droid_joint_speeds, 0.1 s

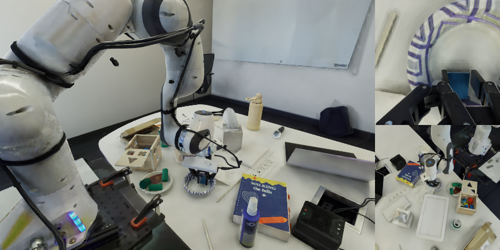R joints -10 50 1 -125 -18 176 -19, 491 -45 21, 0 0 -100, -45 89 0, 34. Camera -3 -463 626, 63 64 -44, 71 -71 -3

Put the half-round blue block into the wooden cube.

[0.00, -0.11, 0.00, -0.12, -0.01, 0.01, 0.01, 1.00]
